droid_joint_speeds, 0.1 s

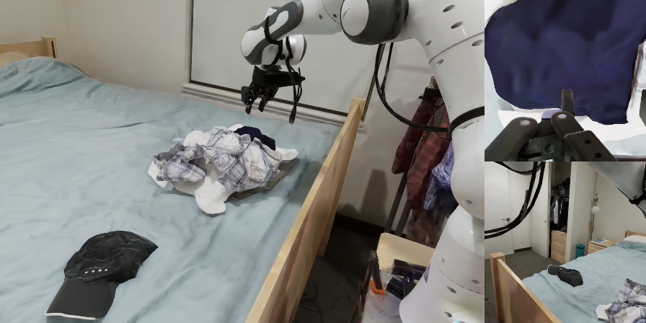R joints -32 40 -13 -82 11 137 -13, 589 -529 231, 21 -18 -96, 57 82 -3, 51. Camera 222 560 601, 30 -84 -45, -92 -38 9

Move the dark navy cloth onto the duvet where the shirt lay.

[-0.07, 0.35, 0.05, 0.27, 0.04, 0.09, -0.02, 0.42]
